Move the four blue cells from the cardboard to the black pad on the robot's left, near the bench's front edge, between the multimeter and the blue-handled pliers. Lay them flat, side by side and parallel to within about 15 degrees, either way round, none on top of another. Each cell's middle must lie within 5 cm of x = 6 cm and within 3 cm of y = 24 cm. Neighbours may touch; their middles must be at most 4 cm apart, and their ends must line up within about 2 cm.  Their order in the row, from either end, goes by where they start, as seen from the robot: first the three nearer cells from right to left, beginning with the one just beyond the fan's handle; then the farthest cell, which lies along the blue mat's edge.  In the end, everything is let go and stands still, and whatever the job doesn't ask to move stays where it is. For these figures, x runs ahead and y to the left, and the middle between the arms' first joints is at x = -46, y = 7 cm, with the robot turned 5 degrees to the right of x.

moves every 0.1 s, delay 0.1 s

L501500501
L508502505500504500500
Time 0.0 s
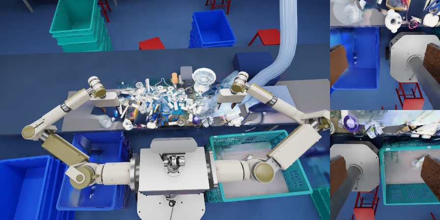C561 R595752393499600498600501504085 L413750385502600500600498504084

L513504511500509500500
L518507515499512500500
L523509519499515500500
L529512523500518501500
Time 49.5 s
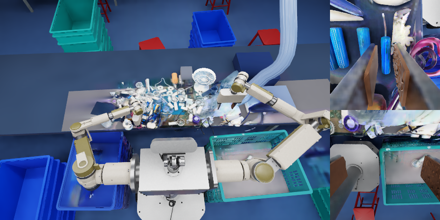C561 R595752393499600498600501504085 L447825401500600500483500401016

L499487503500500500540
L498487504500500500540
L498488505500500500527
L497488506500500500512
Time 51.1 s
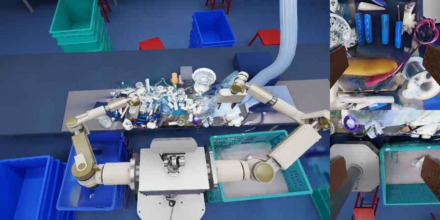C561 R595752393499600498600501504085 L444810408500600500483500401083

hold
hold
hold
hold
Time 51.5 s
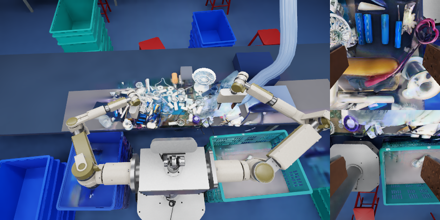C561 R595752393499600498600501504085 L444810408500600500483500401083

hold
hold
hold
hold
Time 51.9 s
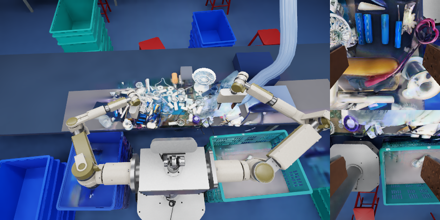C561 R595752393499600498600501504085 L444810408500600500483500401083

hold
hold
hold
hold
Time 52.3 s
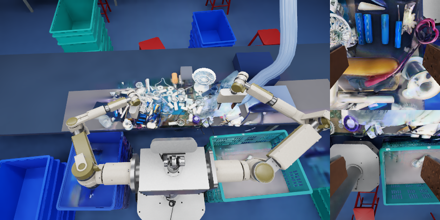C561 R595752393499600498600501504085 L444810408500600500483500401083

done
